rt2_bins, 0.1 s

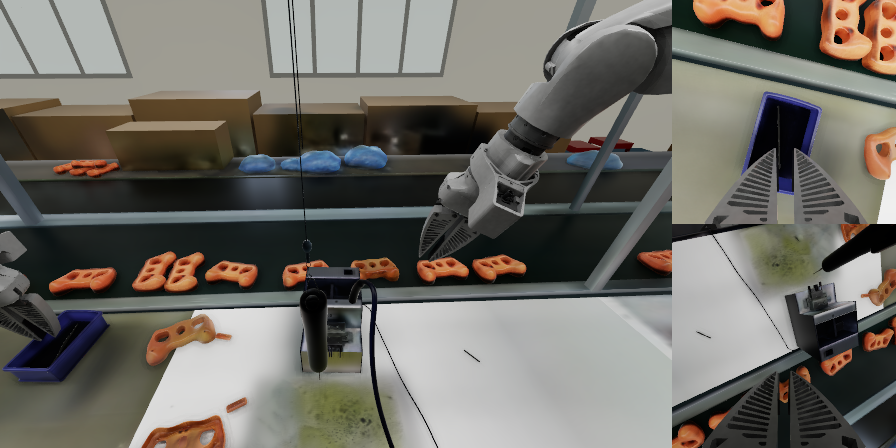R 288 -151 255, 23 28 -93, 27 90 33, 12. L 242 630 84, 8 -9 -99, 24 -97 11, 19. Base. Camera -116 27 579, 84 -1 -54, -1 -100 0

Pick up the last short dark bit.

0 128 128 128 128 128 128 227 127 129 128 128 128 128 212 128 128 128
